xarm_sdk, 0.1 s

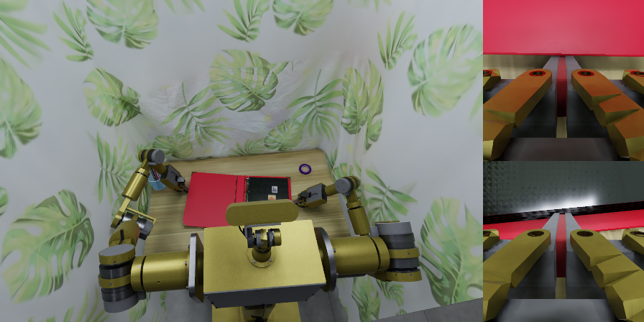R 405 -236 22, 15 61 -78, 97 -23 0, 0. L 534 329 18, -4 -37 -93, -99 12 -1, 0. Camera -193 46 1306, 57 -2 -82, -7 -100 -3
right.set_servo_cartesian([404.6, -236.1, 22.3, -179.9, -39.0, 76.4])
right.set_gripper_position(0)
left.set_servo_cartesian([534.3, 328.7, 18.2, -179.7, -21.8, -96.8])
left.set_gripper_position(0)

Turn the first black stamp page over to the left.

right.set_servo_cartesian([408.0, -232.8, 24.5, -180.3, -39.1, 76.6])
left.set_servo_cartesian([534.3, 328.7, 18.2, -179.8, -21.8, -96.7])
